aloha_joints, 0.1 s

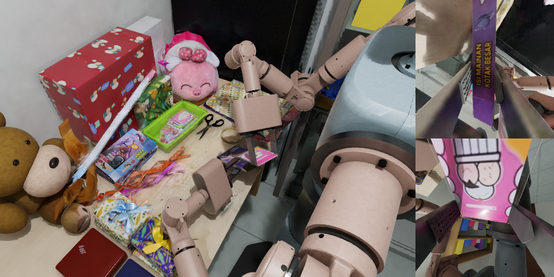R joints -59 102 71 -90 59 130 89, 214 -5 213, -55 48 -68, -53 -83 -16, 70. L joints -91 -89 122 -94 -77 64 -43, 306 -16 96, -8 -98 -19, 52 -20 83, 27. Camera 66 505 860, 38 -55 -74, -82 -57 0
[-1.583, -1.546, 2.133, -1.649, -1.346, 1.112, -0.749, 0.33, -1.025, 1.786, 1.233, -1.574, 1.033, 2.268, 1.561, 0.86]

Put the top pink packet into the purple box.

[-1.584, -1.549, 2.135, -1.654, -1.344, 1.111, -0.755, 0.30, -1.092, 1.766, 1.174, -1.641, 1.085, 2.250, 1.576, 0.81]
